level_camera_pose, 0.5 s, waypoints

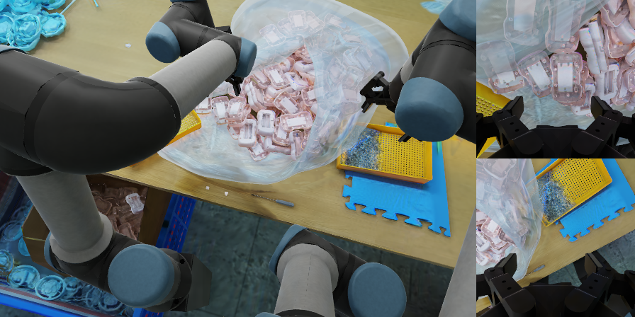R 302 627 329, -1 100 0, 69 0 -72, 85. L -39 831 529, 25 92 -32, 94 -31 -15, 85. Camera 936, 1 93 37, 100 -1 0
R576657332499600500569500428085 L490708382525592468594469485085

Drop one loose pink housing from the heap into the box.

R575657332 L495708385526591467594468487085
